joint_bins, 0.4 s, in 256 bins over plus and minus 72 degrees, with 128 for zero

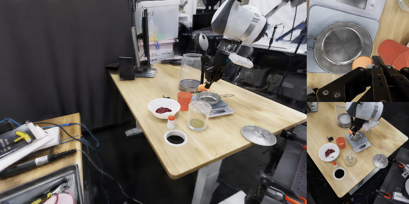R joints -20 18 4 -132 42 152 -40, 539 -122 124, 22 26 -94, 20 93 31, 2. Camera 204 528 418, 66 -58 -49, -67 -75 -2

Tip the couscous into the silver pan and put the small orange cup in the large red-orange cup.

123 132 132 132 136 129 113 0
